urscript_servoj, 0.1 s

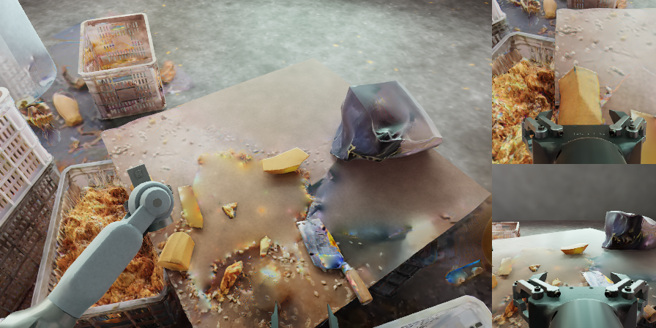R joints -103 78 33 129 9 -13 -4, 426 -202 166, 96 16 -23, 17 -99 1, 102. L joints 28 -79 -2 -68 -72 26 -75, 686 269 38, 50 41 -76, 64 -77 1, 93. Camera 187 -134 866, 63 13 -76, 20 -98 0
servoj([-1.8033, 1.3600, 0.5744, 2.2527, 0.1561, -0.2350, -0.0766]) # right
rq_move(0) # right
servoj([0.4881, -1.3818, -0.0370, -1.1866, -1.2650, 0.4622, -1.3133]) # left
rq_move(23) # left

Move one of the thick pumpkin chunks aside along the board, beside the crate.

servoj([0.4642, -1.3504, 0.0169, -1.1592, -1.2957, 0.4303, -1.3026]) # left
rq_move(25) # left
